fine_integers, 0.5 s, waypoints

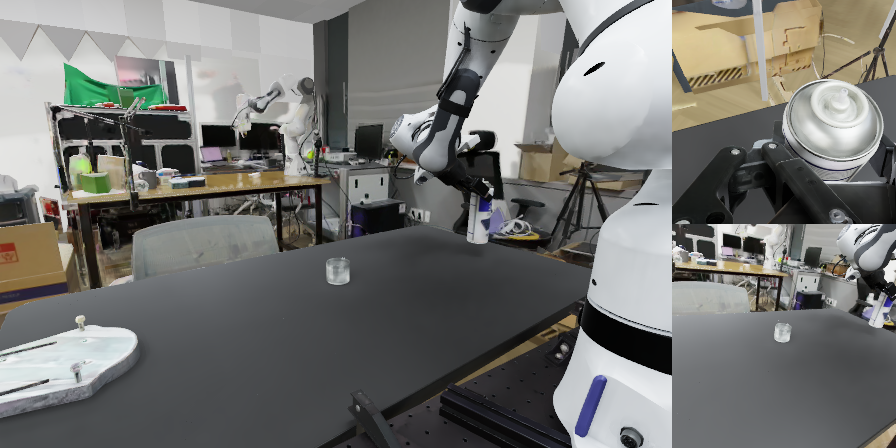R 560 -442 184, -21 -80 -57, -97 25 0, 59. Camera -125 439 358, 84 -48 -24, -49 -87 0
55959,-44195,18362,13947,-18000,7290,5895

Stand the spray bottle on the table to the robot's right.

55544,-44083,15214,13513,-18325,6968,1984
